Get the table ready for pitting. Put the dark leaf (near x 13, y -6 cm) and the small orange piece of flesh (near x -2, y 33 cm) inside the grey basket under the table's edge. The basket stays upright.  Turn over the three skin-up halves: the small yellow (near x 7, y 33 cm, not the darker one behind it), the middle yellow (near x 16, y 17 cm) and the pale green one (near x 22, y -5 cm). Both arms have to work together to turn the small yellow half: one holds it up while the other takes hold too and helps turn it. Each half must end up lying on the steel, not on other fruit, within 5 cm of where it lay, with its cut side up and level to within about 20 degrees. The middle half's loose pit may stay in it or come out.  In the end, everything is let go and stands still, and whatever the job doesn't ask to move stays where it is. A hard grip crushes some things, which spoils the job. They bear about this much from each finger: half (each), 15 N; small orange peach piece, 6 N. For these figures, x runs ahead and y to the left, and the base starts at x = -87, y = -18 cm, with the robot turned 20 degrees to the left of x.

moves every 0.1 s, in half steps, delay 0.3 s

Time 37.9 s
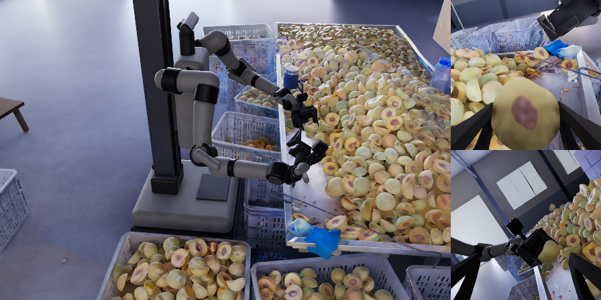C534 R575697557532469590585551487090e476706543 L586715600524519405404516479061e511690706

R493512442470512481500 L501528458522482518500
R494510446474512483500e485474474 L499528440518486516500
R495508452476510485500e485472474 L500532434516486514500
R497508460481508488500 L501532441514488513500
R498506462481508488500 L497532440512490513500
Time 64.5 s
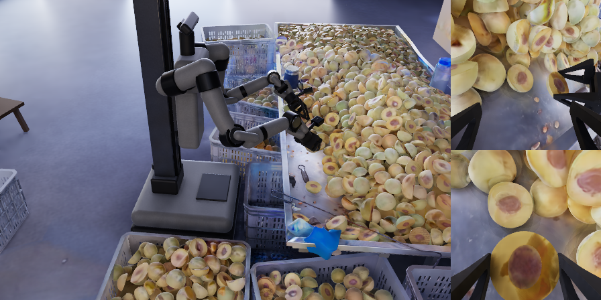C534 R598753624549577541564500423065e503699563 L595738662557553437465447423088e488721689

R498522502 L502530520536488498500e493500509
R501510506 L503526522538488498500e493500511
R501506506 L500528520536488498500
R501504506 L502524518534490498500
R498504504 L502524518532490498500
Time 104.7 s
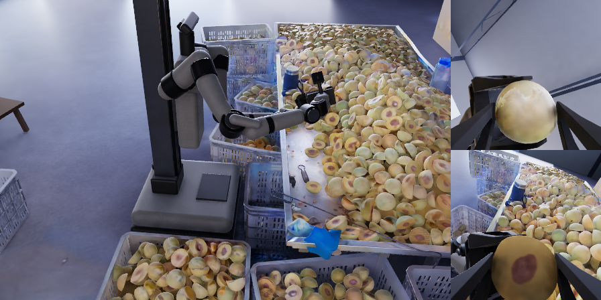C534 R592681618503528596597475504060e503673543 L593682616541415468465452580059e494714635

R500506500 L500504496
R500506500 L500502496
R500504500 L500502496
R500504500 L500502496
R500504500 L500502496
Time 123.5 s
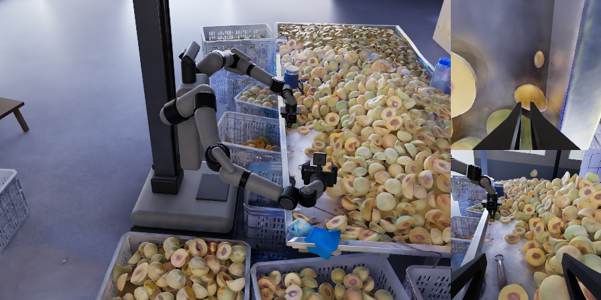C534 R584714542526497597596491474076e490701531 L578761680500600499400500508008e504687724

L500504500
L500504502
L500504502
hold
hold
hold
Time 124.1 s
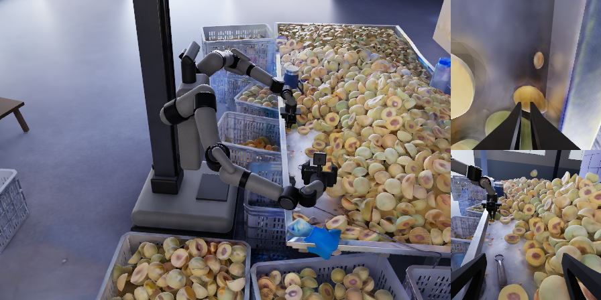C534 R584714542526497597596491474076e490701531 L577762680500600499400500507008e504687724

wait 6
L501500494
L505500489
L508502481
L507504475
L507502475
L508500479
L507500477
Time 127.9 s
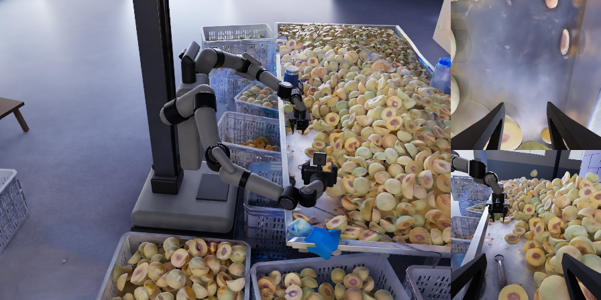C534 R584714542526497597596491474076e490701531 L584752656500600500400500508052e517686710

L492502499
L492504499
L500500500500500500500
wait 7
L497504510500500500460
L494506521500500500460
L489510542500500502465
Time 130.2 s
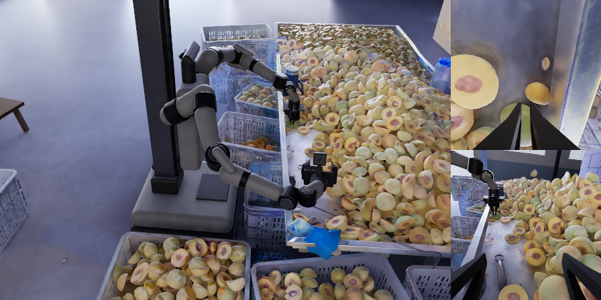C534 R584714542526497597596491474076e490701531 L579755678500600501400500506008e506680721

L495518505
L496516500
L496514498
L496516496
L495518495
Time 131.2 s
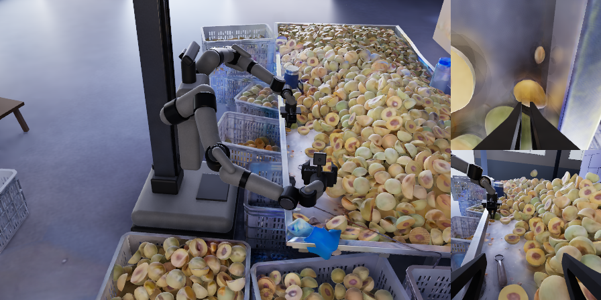C534 R584714542526497597596491474076e490701531 L578761681500600500400500506008e504681723

L502502496
L502502496
L502502496
L500504496
L500502498
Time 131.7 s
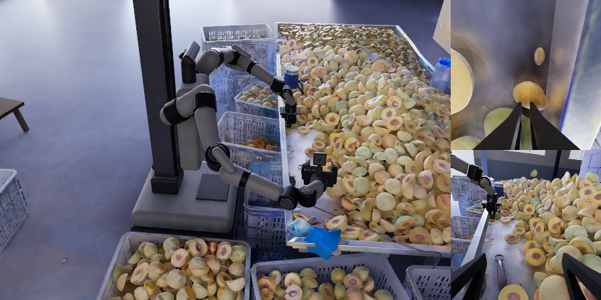C534 R584714542526497597596491474076e490701531 L578761681500600500400500506008e504681723

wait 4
L500504500
hold
hold
hold
L500504500
L502506500
L500506500
L500504500
L500504500
L500504502
L502506496
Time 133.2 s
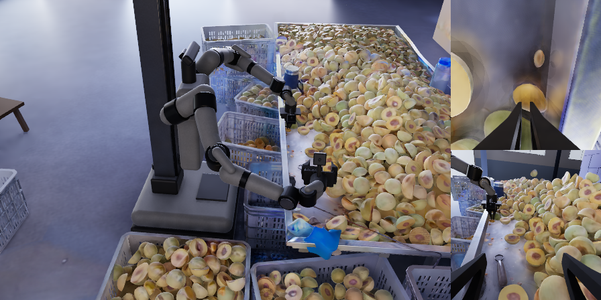C534 R584714542526497597596491474076e490701531 L577762681501600500400501507008e505682723

L505506489
L506506483
L507504475
L509502473
L507502475
L505502477
L505502477
L503502477
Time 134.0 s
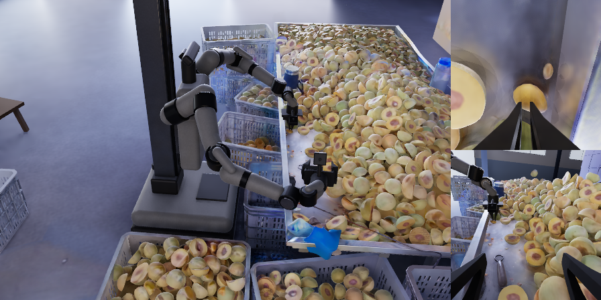C534 R584714543525497597596491474076e490701531 L580762676502600499400502507008e507683721

L503502477
L503502477
L503502477
L503502477
L503502477
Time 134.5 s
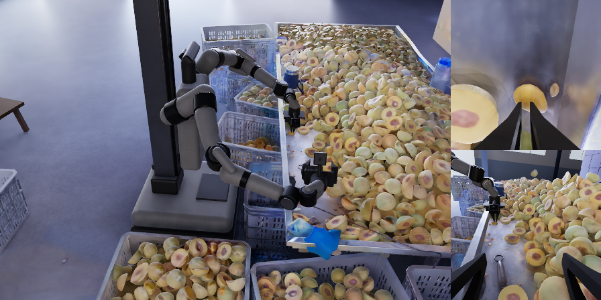C534 R584714543525497597596491474076e490701531 L581762671501600499400501507008e510685718

L503502477
L503502475
L503502477
L503502477
L503502477
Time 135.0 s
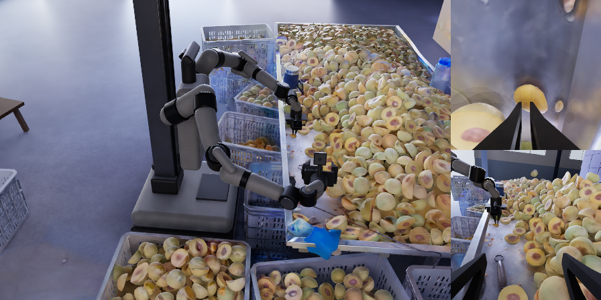C534 R584714543525497597596491474076e490701531 L583762665501600499400501507008e513687715

L503502477
L503502475
L501502478
L502502480
L500502482
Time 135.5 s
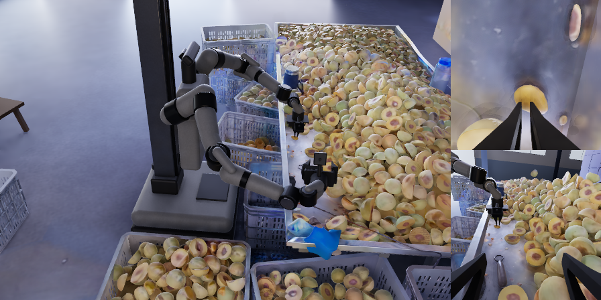C534 R584714543525497597596491474076e490701531 L584762660501600499400501507008e516688712

L499490490
L498478496
L498460502502498504540
L500446504502498502540
L502446504500500500537
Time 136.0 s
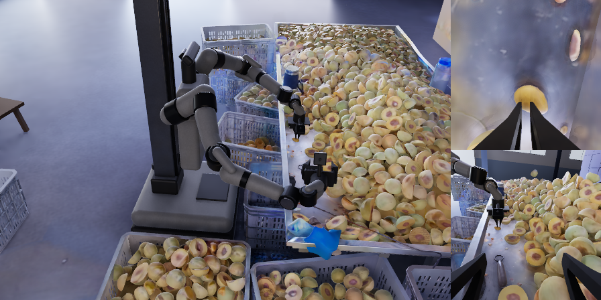C534 R584714543525497597596491474076e490701531 L584761657500600499400500507008e517688710

L499456506500498502518
L501474506500498502508
L500486502e500484498
L498496500e500488498
L502496504
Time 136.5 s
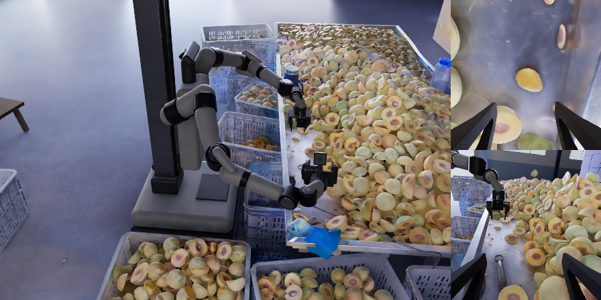C534 R584714543525497597596491474076e490701531 L585751657500600501400500508058e517683710

L500500500
L500500500
hold
hold
hold
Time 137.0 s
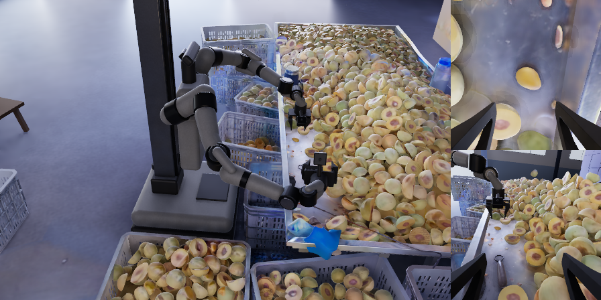C534 R584714543525497597596491474076e490701531 L584750657499600500400499508059e517682710

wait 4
L500506500502496500486
L500510500502490500486
L504514500504482500492
L504514496504480500500
L501514494504486500500
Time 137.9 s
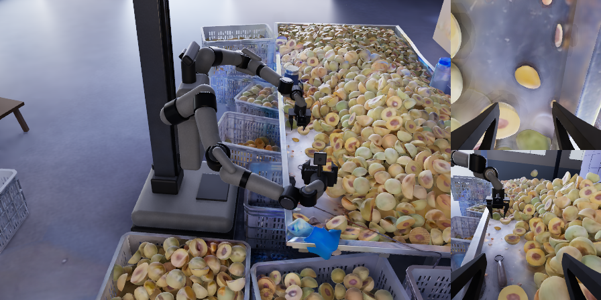C534 R584714543525497597596491474076e490701531 L584751658499600501400499504044e517682709

L504512496504484498500
L504516498506480497500
L504514496504484500500e512502481
L506514495504486500500e512502479
L506510495504482498500
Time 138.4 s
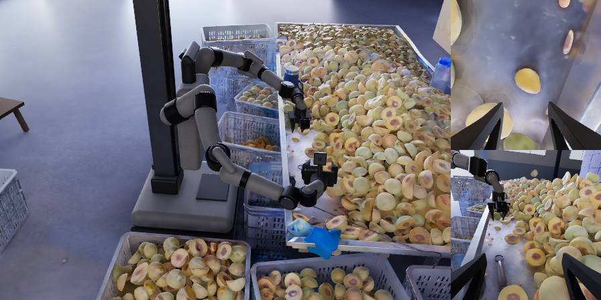C534 R584714543525497597596491474076e490701531 L584754657498600504401498486044e520683706

L503508494504484498500
L499514494502488500500
L500516496502488500500
L502516498502490500500
L500516496
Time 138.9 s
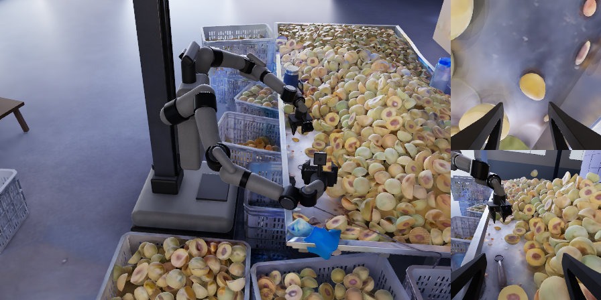C534 R584714543525497597596491474076e490701531 L585757657498600507404500473044e522685702

L498516496
L498514498
L498514498
L498516498
L498514498
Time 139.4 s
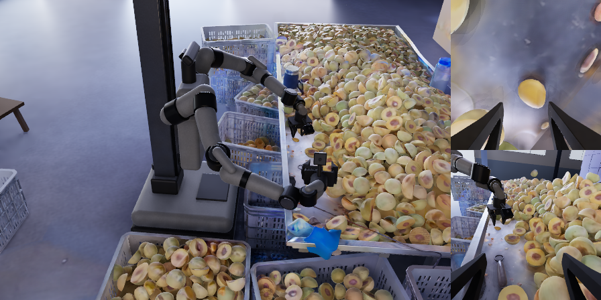C534 R584714543525497597596491474076e490701531 L584760657497600508405499469044e523687700

L498514498
L500514496
L502512496e502502496
L504508496e503498494
L502506496
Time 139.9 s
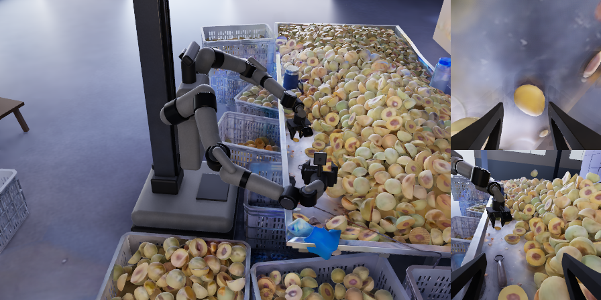C534 R584714543525497597596491474076e490701531 L583764658496600508405499469044e523689700

L502506496
L499508494
L499510494
L501510494
L500510496
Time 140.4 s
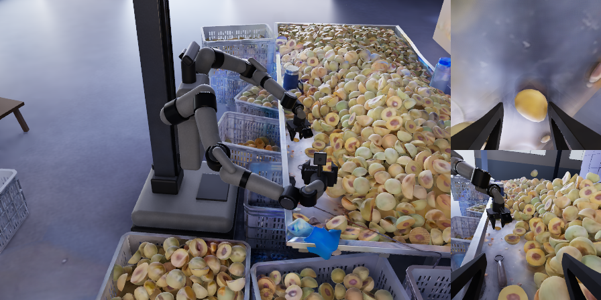C534 R584714543525497597596491474076e490701531 L584765658498600508405500468044e523689700

L500500500
hold
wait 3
L500500498
L500498498500500500482
L500500498500498500482
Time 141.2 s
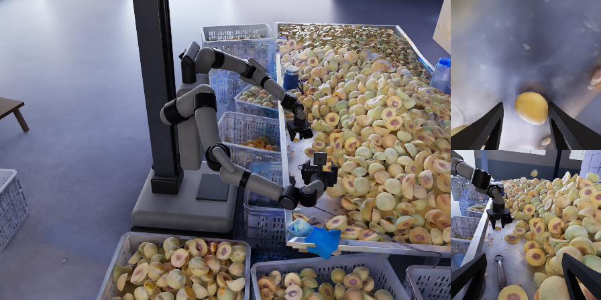C534 R584714543525497597596491474076e490701531 L584765658498600508405500469044e523689700

L500502500500498500491
hold
hold
hold
hold
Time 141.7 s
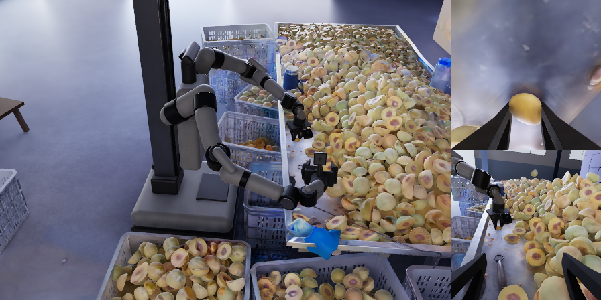C534 R584714543525497597596491474076e490701531 L584765657498600508405500469027e523689700

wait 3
L500492500
L502484500500502500500
L504466498500506500500
L506450497500508500500
L504440498500510500500
L504436498500510500500
L484442488498512496500
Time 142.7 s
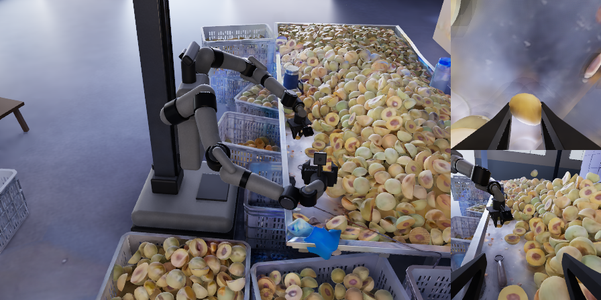C534 R584714543525497597596491474076e490701531 L584759657498600508405500470027e523685700

L469448477497514494500
L452464469495516493500
L448474472495514489500
L451480473495510489500
L459486478497508492500e488490515
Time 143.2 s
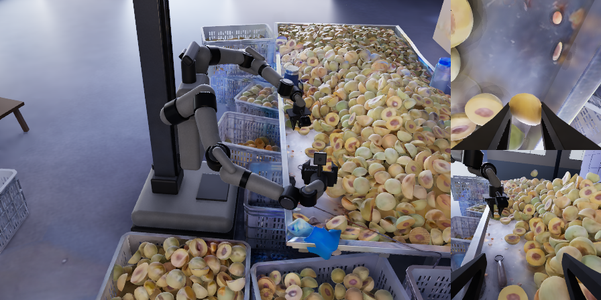C534 R584714543525497597596491474076e490701531 L579745652502600505402503481027e520677703

L468488482497508492500e489488511
L474488487497506492500
L479490490497506494500
L485494494
L489496493500502496500
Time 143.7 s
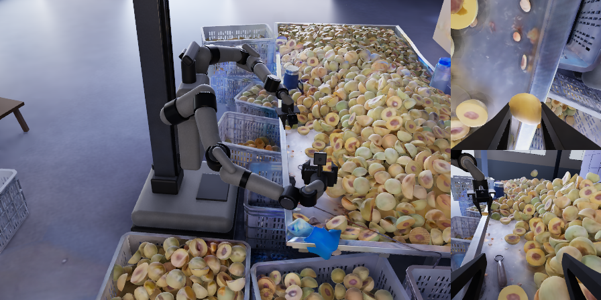C534 R584714543525497597596491474076e490701531 L568741645510600501401510490027e517675707

L491496493
L489496493498502498500
L489498495498502498500
L489498495498504496500e494488503
L491498495e494486501
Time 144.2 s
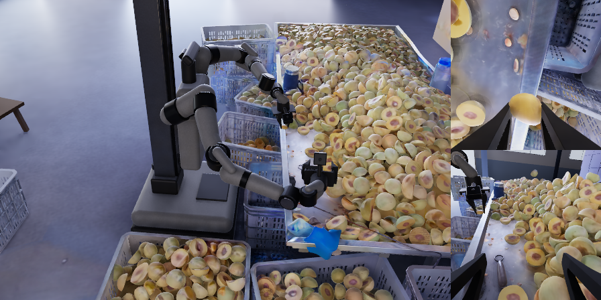C534 R584714543525497597596491474076e490701531 L565739643512599500401512492027e516674708

L500496498
L504498500
L504500502
L504500500
L504502500
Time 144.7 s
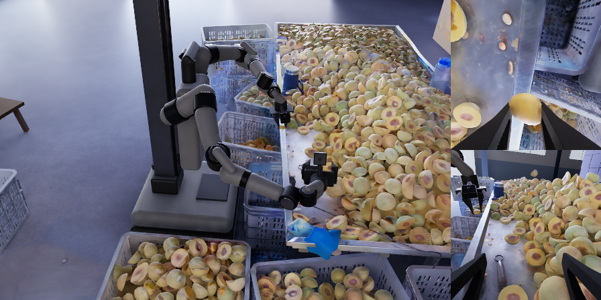C534 R584714543525497597596491474076e490701531 L562738642512599498401512493027e516673709

L504502500
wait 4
L489514495
L481526488500504498500
L463544480502506498500
L455556477502506498500
L454554471500506500500
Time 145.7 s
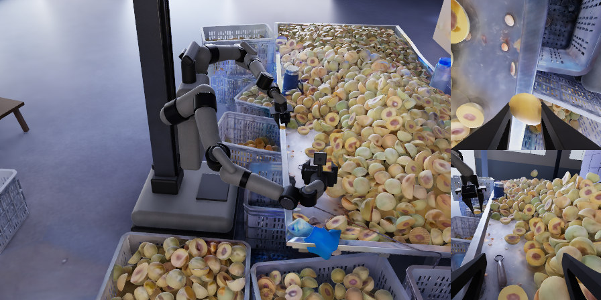C534 R584714543525497597596491474076e490701531 L562740641514599498401514495027e516675709

L459556475500506500500e512540485
L461558474500506498500e512542483
L457560473500506500500
L472540483
L481548490
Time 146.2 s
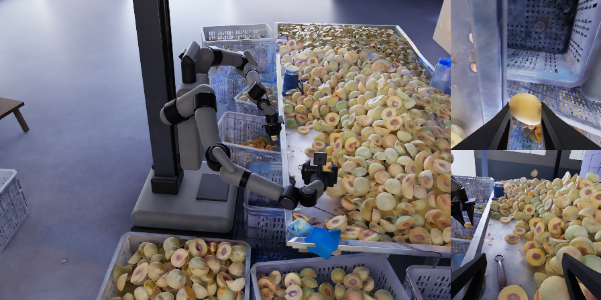C534 R584714543525497597596491474076e490701531 L552753635518598498402518501027e518685707

L491560495502500498500
L483578494e502542486
L487578493e502534486
L499572494
L502574496
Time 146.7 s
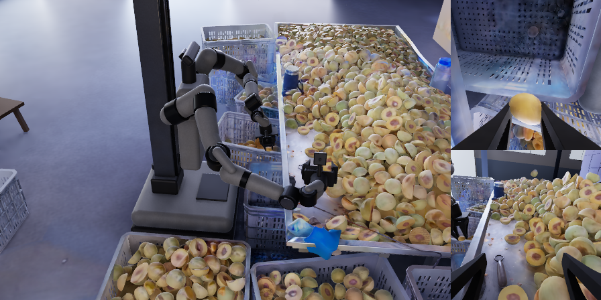C534 R584714543525497597596491474076e490701531 L547767633518598498402518502027e519695704

L496554498
L500552496500502504500
L507562493
L510574497500500504500
L496554496
